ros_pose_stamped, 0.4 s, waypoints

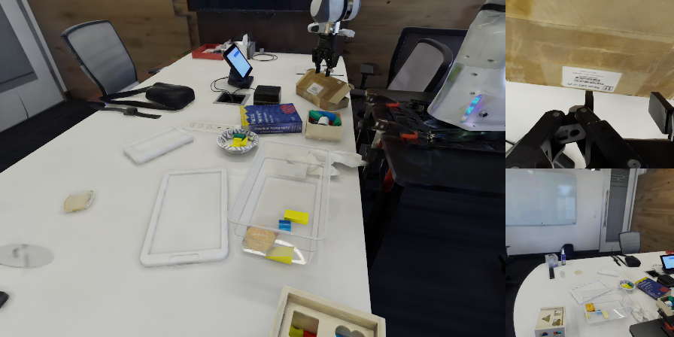R 358 -467 148, -2 -1 -100, -72 70 1, 57. Camera 415 783 510, 17 -78 -60, -98 -21 0
pose: {position: {x: 0.3582, y: -0.4669, z: 0.1483}, orientation: {x: 0.390, y: -0.921, z: 0.000, w: 0.010}}
gripper: {position: 0.0572}

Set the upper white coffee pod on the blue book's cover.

pose: {position: {x: 0.3622, y: -0.2950, z: 0.1470}, orientation: {x: 0.514, y: -0.850, z: -0.004, w: 0.114}}
gripper: {position: 0.0574}
